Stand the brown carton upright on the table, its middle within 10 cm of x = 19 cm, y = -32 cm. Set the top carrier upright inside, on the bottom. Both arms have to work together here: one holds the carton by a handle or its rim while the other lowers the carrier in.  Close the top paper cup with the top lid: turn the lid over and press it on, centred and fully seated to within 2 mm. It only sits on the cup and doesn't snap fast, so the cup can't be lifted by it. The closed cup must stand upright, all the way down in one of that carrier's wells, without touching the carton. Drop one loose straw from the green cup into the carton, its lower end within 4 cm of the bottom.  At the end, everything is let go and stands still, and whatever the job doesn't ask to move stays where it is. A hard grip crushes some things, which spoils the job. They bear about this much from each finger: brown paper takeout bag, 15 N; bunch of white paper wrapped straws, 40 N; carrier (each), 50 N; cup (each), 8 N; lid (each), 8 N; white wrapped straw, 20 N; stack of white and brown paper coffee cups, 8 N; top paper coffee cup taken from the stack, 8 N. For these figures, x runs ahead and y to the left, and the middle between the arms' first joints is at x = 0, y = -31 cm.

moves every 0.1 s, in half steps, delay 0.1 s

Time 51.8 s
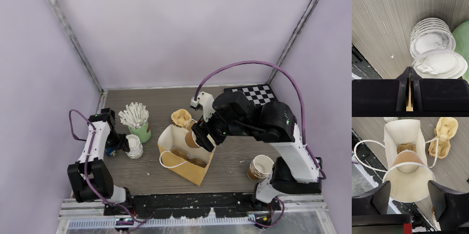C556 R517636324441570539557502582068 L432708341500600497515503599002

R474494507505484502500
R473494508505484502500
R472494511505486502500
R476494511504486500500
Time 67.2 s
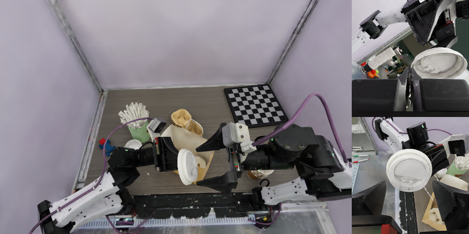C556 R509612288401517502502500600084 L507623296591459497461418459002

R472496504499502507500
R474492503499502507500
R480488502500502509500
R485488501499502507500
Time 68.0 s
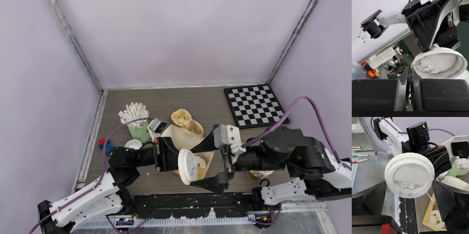C556 R506614289402517502502500600084 L507624296591460497462417459002

R492488502499502507500 L497496499
R494492501 L497496499
R496498500 L497496499
L499496498
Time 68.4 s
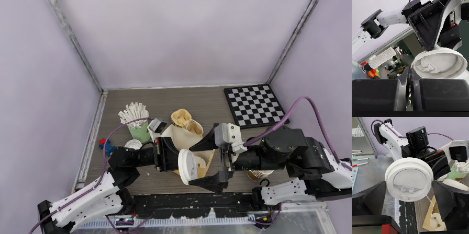C556 R505613289401514503503500600084 L507624296591460497462417459002

L499496498
L498496496
L497496499
R502502499499498498490
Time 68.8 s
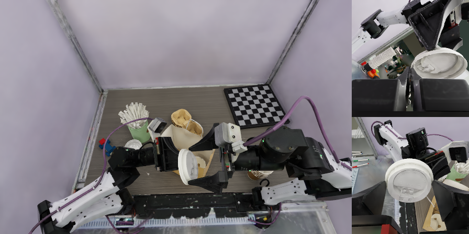C556 R505612289401513503503501600084 L507624296591460497462417459002

R503502501499500498490
R503502501500500500493
hold
hold
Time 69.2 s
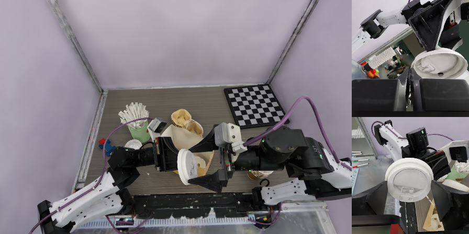C556 R505612289401513503503501600078 L507624296591460497462417459002

hold
hold
hold
hold
hold
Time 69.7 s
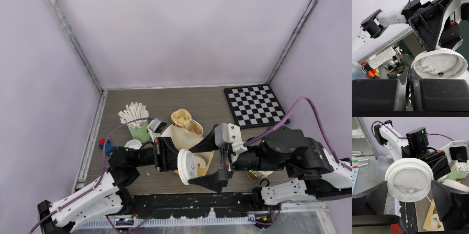C556 R505613289401513503503501600078 L507624296592460497462417459002

L500498500499500498511
L500498500499500498511
L500498500499500498508
hold
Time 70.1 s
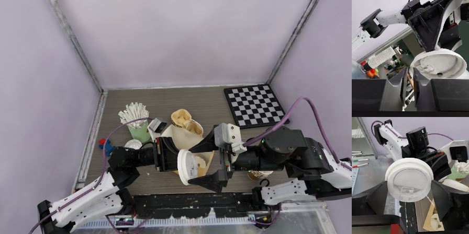C556 R505613289401513503503501600078 L507624296592460497462417460012

hold
hold
R512500505500500496500 L477512504
R524502510498502492500 L455522504
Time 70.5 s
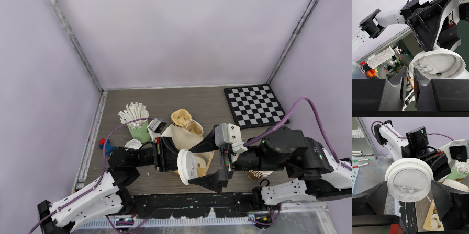C556 R505613289401513503503501600078 L507623295591459497461417460012

R525524530495510478500 L442532516506496511500
R526544547491516466500 L437536523512492518500
R516542537493514470500 L463532516511498519500
R509562541489514463500 L478538523510498531500
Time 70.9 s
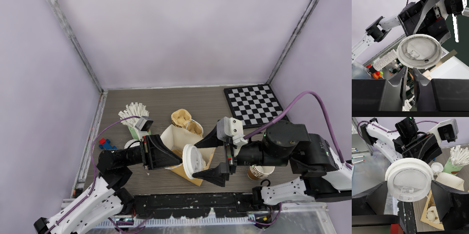C556 R508614294403520509510502599078 L497623299591459501464420451012

R509572541486514458500 L485538531509496538500
R510552535489512467500 L489530529508494532500
R511556542488514466500 L483530536512490534500
R515562540486514462500 L484538538514490538500
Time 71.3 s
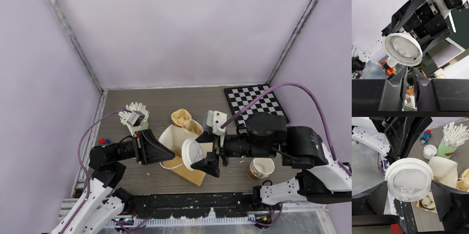C556 R509623302409538517519504598078 L494624302595469503476421444012

R515546531488512470500 L487536539509492534500
R513554541488516466500 L481536545512488534500
R516564541488516461500 L478544546512490539500
R514546534490512469500 L479538541508490532500
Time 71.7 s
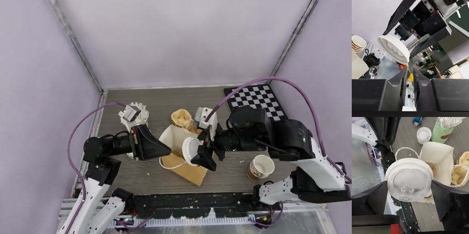C556 R510631308417552521527505596078 L491624307598481507490425435012

R515554544490516465500 L474540544509490534500
R518560545488516461500 L469550544508490536500
R517544536492514468500 L474544539506492531500
R519554542490516465500 L467546543507490533500
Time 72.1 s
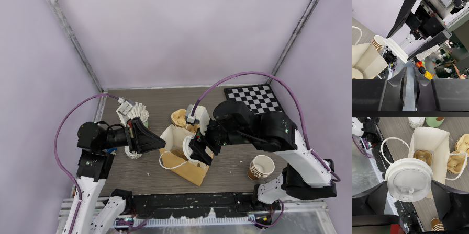C556 R510637314427564523534505594078 L487625312599493513504431428012

R522562545490518460500 L461556542504492537500
R520546537493516467500 L465550533503492530500
R519560535492514464500 L461554533504494532506
R519574526488510461500 L457564526502494533506
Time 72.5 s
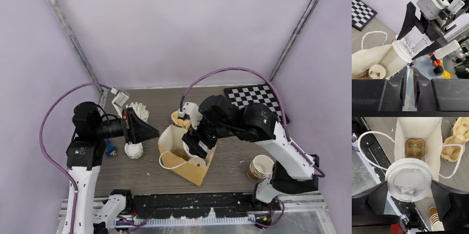C556 R511646321442578525544504590078 L482626323597507523523441423013

R518562520489508467500 L460550519502496529505
R513576516487504464500 L457548521505494529500
R512590509485502460500 L456554520502494533500
R511586503484502463500 L459544516503492530500
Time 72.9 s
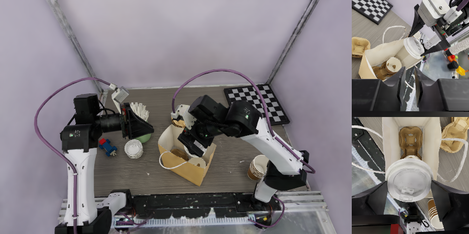C556 R512653324452585523547503588078 L477630329594518528533448421018

R509594504484500463500 L455540518507492530507
R509594504486500466500 L451546520507492530507
R511586503488500470500 L454542520506494528506
R504588507492500477500 L449544528507494530505
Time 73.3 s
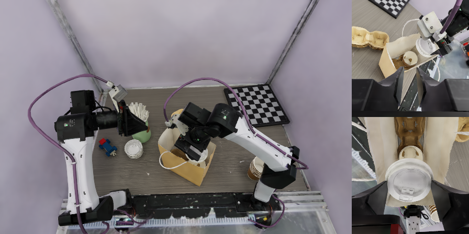C556 R513668323469594514547502588078 L469635335588531536547461420024

R498588508495500482500 L447546531508496532505
R498580508495500487500 L450542525509496529500
R499570507499500494500 L446546530510496531505
R497564506 L442550532513498532500
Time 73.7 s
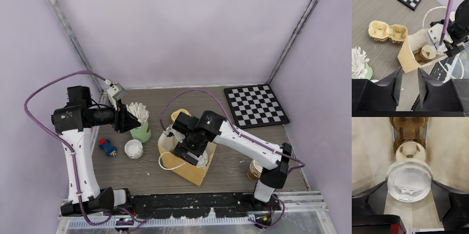C556 R514681323480597509548502588078 L462639341581541542554474420029

R500558509 L447544529510498526500
R499554507 L443550533513500527500
R496544509506500503500 L442556536513502527500
R499536507507500505500 L446556534514504526500
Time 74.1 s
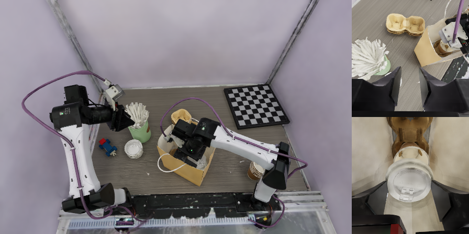C556 R514693323482598507548502588078 L453645348572549549560491420033

R501520506506500503500 L445564537515508524500
R501504506506500503500 L448566533515510519500
R501492506506500503500 L453564530516512516500
R505492504 L461556524514512513500
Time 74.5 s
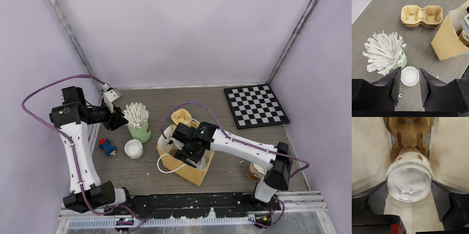C556 R513698323481598508548502588078 L446651353567553552559505419033

R508492502 L478540514509510509500
R510492501 L482534510507510505500
R509494500 L485534506504510503500
R506496499 L484538504501508502500
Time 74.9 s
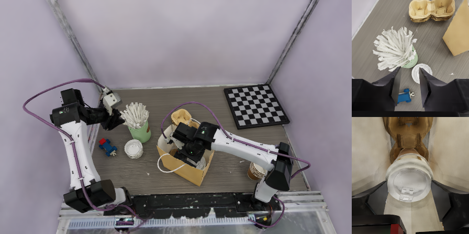C556 R513697324479597510548501588078 L440655357565553555555518418033

R506500499 L488538502499508498500
R504502500 L491536500498508496500
R504502500 L493534499498508496500
R504502498 L496532500500508496500
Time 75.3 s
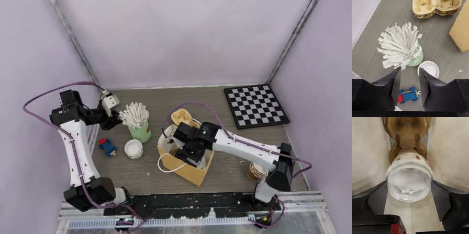C556 R513697324479597511548501588077 L437658358564554555552523418033

R504502498 L497532499499506494500
R504502498 L502528495496506493500
R504502498 L505522493495504491500
R504502498 L509518491494504489500
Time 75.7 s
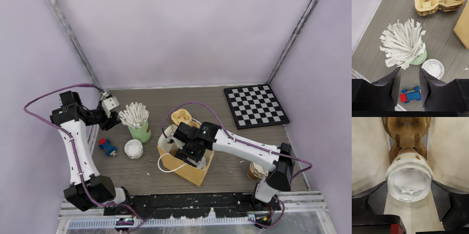C556 R513697324479597511548501588077 L436660360563554556550526418033

L510518490492504489500
L509518488492504489500
L509518488492504489500
L511516487492502489500
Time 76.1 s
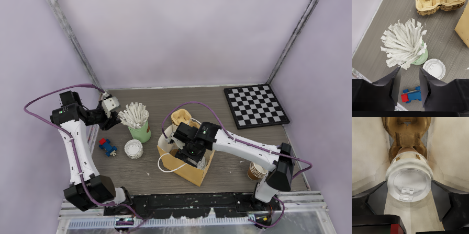C556 R514697324480597511548500588077 L435661360563554556550527418033

L511512487492502489500
L510504490495502491500
L508498493497502495500
L504498498
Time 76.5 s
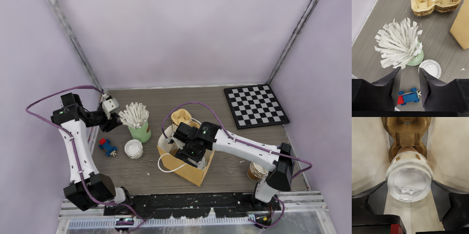C556 R514697324480597511548500588077 L436662358566553553550522416033

hold
hold
L498496501
L498496501
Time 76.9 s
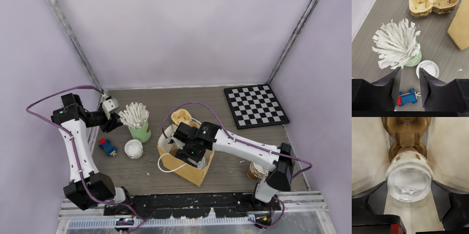C556 R514697324480597511548500588077 L437663358567553552550520416033

L498496501
L498496501
L498496501
L498496501
L499496503
R497520504496500493500 L510510506
R498540508495500487500 L522526511
R497550506493500483500 L529538516504500503500
R497548506493500483500 L534546516
R500536504495500487500 L526538522505496504500
R502528504496500489500 L518534524503494505500
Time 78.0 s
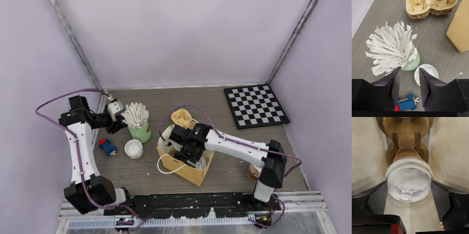C556 R514703324487599507548500588077 L441667359568552551549520415033

R508518498497500490500 L513532525503492505500
R511510496497500490500 L510528522501492506500
R515504494495500491500 L506526519501494506500
R513504495496500493500 L503518514501494506500
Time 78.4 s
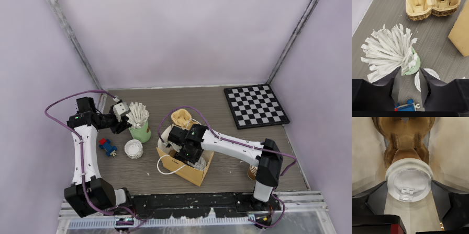C556 R514706324491599506548499588077 L444672362568551552549521415033

R511504496496500493500 L502518512501494506500
R508504498497500495500 L506522511500494504500
R508504498 L508524511500496504500
R506502499 L508524511500496504500
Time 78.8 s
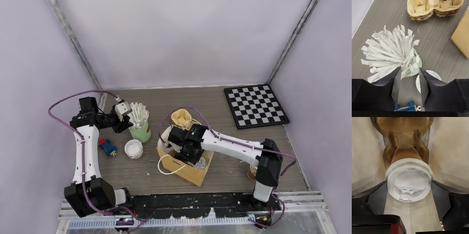C556 R515706324492600505548499588077 L445673363568551552549521416033

R506502499 L505518509500496504500
R504502500 L501514506500494504500
L499512503500494504500
L498512501498494505500
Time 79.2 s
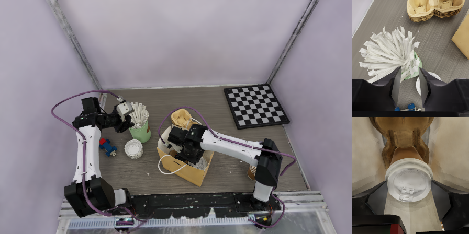C556 R515707324494600504548499588077 L446674364568551553549521416033

L498510501498496505500
L500510500500496504500
L500508500
L500506500
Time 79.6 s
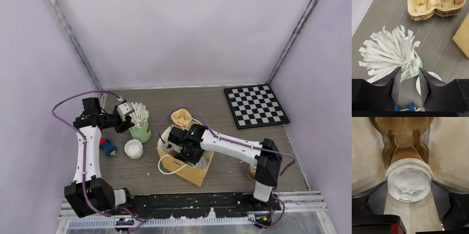C556 R515707324494600504548499588077 L446675364567552553550521416033

hold
hold
hold
hold
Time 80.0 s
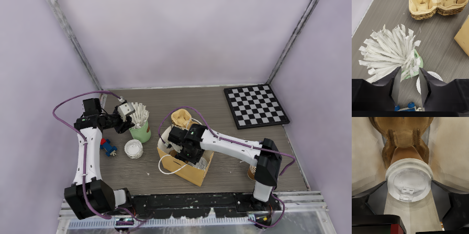C556 R515707324494600504548499588077 L446676365566552554551523417033

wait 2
R499506498499500498500
R501512497497500495500
R501518497496500493500
R503524496495500491500
R504524495498500492500
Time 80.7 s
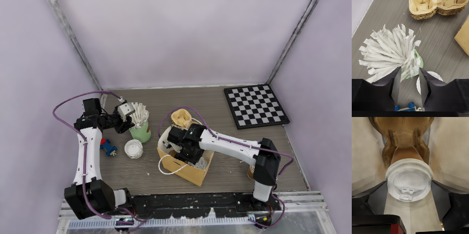C556 R515707324496600503548499588078 L446676365566552554551523417033

R505524497497500490500
R508526498496500489500
R508528498496500489500
R510526497499500489500
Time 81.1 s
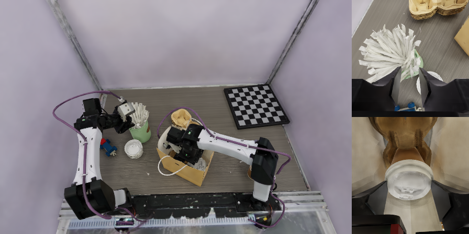C556 R515708323497600501548500588078 L446676365566552554551523417033

R513524500500500488500
R513524500500500488500
R513522500501500490500
R513522500501500490500
R514522501501500490500
R514522501501502490500
R514522501501502490500
R513522500501500490500
R513522500501500490500
R513522500501500490500
R514522501501502490500
R514522501501502490500
R516520500500502488500
R520518498500500488500
R523516496500500487500
R527514495500500487500
R527514495500500487500
R526514493500500487500
R526514493500500487500
R527514495500500487500
R527514495500500487500
R527514495500502487500
R527514495500500487500
R527514495500500487500
R525514496500500487500
R525514496500500487500
R525514496500500487500
R525514496500500487500
R525514496500500487500
R528512494499502485500
R532510492499500485500
R534510491498500483500
R537508489497500481500
R537508489498500483500
R537508489498502483500
R535508490498502483500
R535508490498502483500
R535508490498500483500
R535508490498500483500
R535508490498500483500
R535508490498500483500
R535508490498500483500
R535508490498500483500
R535508490498502483500
R536508492498502483500
R535508490498502483500
R535504490499500485500
R534500491500500487500
R534502491500500487500
R534500491500500487500
R534502491500500487500
R534502491500500487500
R535502492500502487500
R534502491500502487500
R534502491500500487500
R534502491500500487500
R534502491500500487500
R535502492500502487500
R534502491500500487500
R534502491500500487500
R534502491500500487500
R538500491499502485500
R539500488498500483500
R542502486497500481500
R544502485496500480500
R545508487495500478500
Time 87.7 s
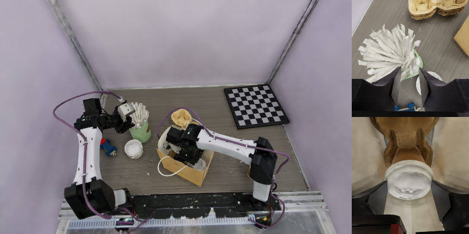C556 R515709323498600500548501588077 L446676364566552554551522417033

R542514486494500476500
R542516486494500476500
R542516486494500476500
R541516487495500478500
R541516487495500478500
R541516487495500478500
R541516487495500478500
R541516487495500478500
R541516487495500478500
R542516489495500478500
R541516487495500478500
R541516487495500478500
R541516487495500478500
R541516487495500478500
R541516487495500478500
R500500500500500500500
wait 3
R507500496498500496500
R512500493497500495500
R516498491496500493500
R521498488495500491500
R526498486493500488500
R528498485492500486500
R528498485493500488500
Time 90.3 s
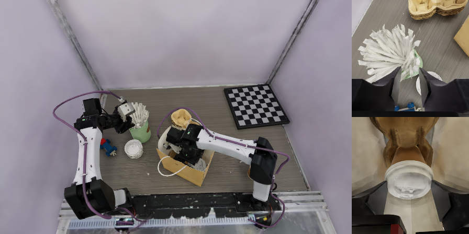C556 R516709323499600499548501588077 L446676364566552554551522417033

R524498485493500488500
R520498487494500489500
R515498490496500493500
R516498491496500493500
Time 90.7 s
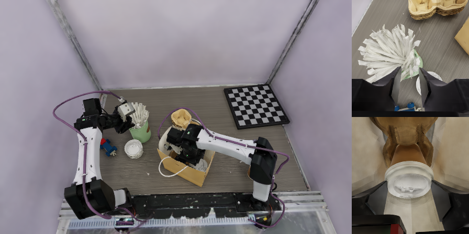C556 R517708322501600498548501588078 L446676364566552554551522417033

R514500492496500493500
R509500495
R503500496
hold
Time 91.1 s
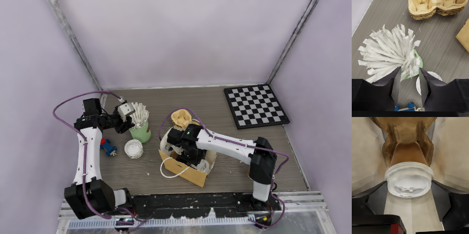C556 R519708321504600497548501588078 L446676364566552554551522417033

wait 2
R496504502
R493510504
R493510504
R490514503
R489518504
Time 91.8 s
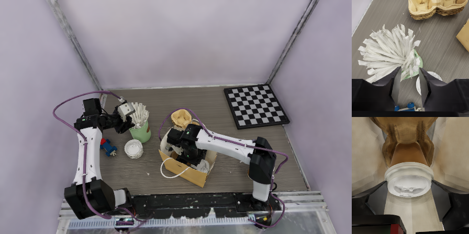C556 R519709321505600496548501588078 L446676364566552554551522417033

R489518504
R489518506
R489518506
R489518506
R489518506
R489518506
R489518506
R489518506
R489518506
R489518506
R489518506
R489518504
R489518504
R489518506
R495508503500500500505
R502500499500500500505
R501500497
hold
